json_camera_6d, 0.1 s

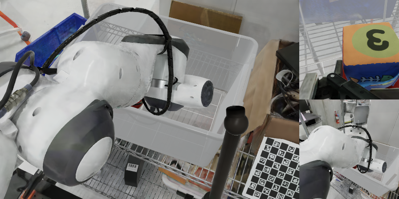R -79 -55 1034, -66 -12 74, 64 -61 47, 89. Camera 907, 0 -60 -80
{"arm": {"position": [-0.079, -0.055, 1.034], "rotation": [-0.392, -0.787, -0.476, 0.640, -0.605, 0.474], "gripper": 0.089}}

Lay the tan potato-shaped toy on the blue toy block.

{"arm": {"position": [-0.070, -0.056, 1.030], "rotation": [-0.387, -0.775, -0.500, 0.635, -0.617, 0.465], "gripper": 0.089}}
